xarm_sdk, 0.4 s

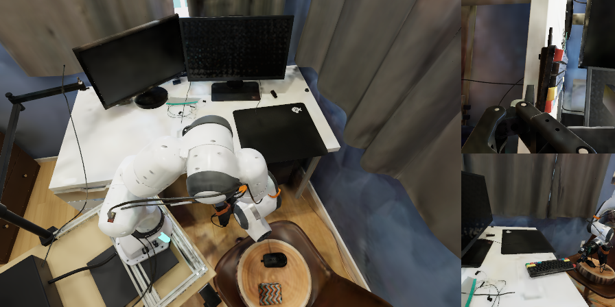R 345 9 51, 15 96 -23, 3 23 97, 74. Camera 26 -446 1039, 37 44 -81, 77 -64 0
arm.set_servo_cartesian([345.3, 8.9, 50.8, 103.4, 0.2, 171.2])
arm.set_gripper_position(717)

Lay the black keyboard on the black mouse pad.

arm.set_servo_cartesian([359.2, 14.4, 16.5, 90.0, -0.1, 169.2])
arm.set_gripper_position(658)
